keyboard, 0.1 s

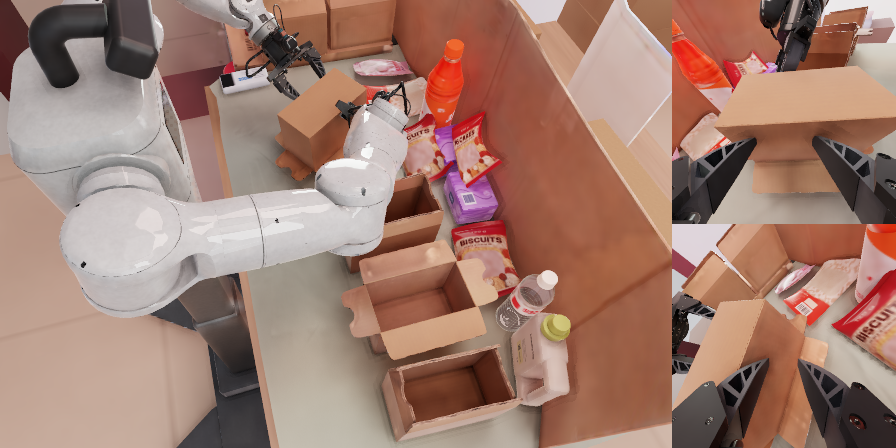R 52 840 800, -12 66 74, 82 49 -30, 38. L -57 828 897, 65 59 -48, -68 16 -72, 82. Camera 993, 0 86 51, 100 0 0

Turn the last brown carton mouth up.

R> d1 r5 s2 q1 L> r5 s3 l2 x1
